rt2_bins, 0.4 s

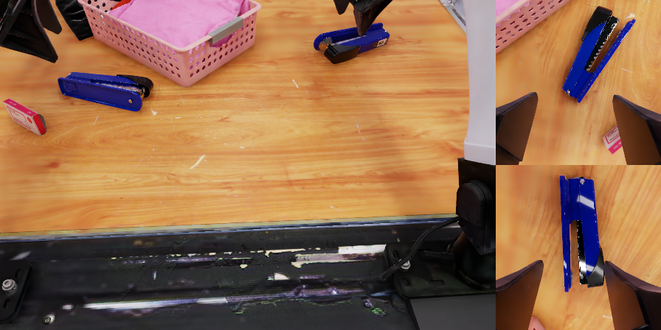R 477 -265 72, 25 -40 -88, -93 -34 -11, 68. L 375 241 105, 15 -72 -68, -98 -22 2, 81. Camera -218 -27 437, 68 -4 -74, -6 -100 0

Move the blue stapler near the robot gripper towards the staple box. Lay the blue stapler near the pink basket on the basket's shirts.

0 128 128 128 128 128 128 61 130 116 111 134 127 94 20
